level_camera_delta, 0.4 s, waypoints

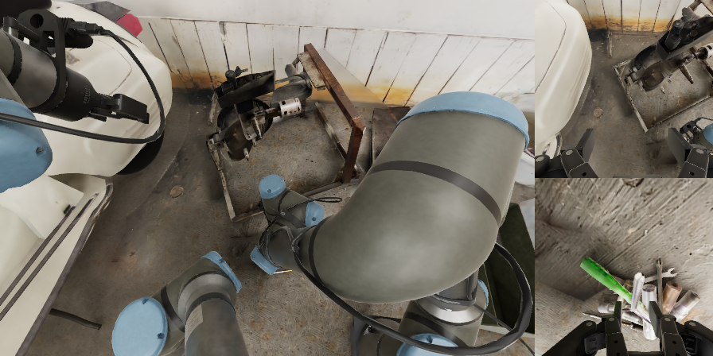R 14 863 220, 11 97 -24, 91 0 42, 37. L -305 323 335, 4 87 49, 99 2 -11, 88. Camera 939, -5 87 50, 100 5 0

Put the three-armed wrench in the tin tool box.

R502513496500500500499
